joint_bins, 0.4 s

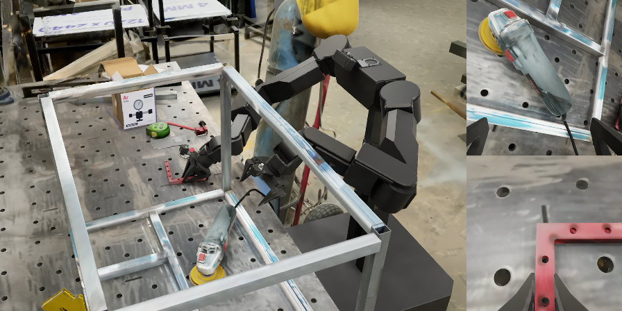R joints -58 13 75 -70 -64 -60 37, 634 -88 17, 72 -8 -69, -11 -99 1, 16. L joints 75 -53 -63 105 104 67 -47, 529 293 217, 60 -15 -78, 28 -88 39, 89. Camera 996 1425 1175, -28 -78 -56, -94 34 0

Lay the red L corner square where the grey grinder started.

128 128 128 128 129 128 129 0 128 128 128 128 128 128 128 229
